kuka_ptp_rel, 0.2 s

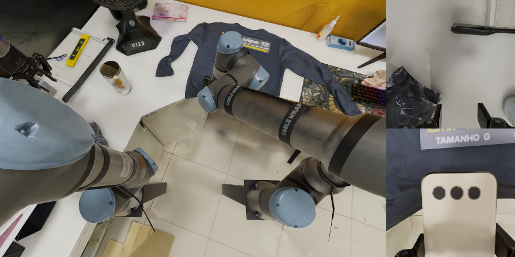R joints -52 -102 -116 -52 90 57, 477 -102 76, 0 0 -100, -33 -94 0, 79. L joints -42 -89 -104 -77 90 -22, 414 569 239, 0 0 -100, 94 -34 0, 46. Camera 73 1 759, 31 1 -95, 2 -100 -1

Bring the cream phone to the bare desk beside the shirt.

R: PTP_REL {A1 4.27, A2 -3.23, A3 4.11, A4 -0.89, A5 -0.02, A6 4.27}
R: GRIP(39.1)
L: GRIP(46.4)
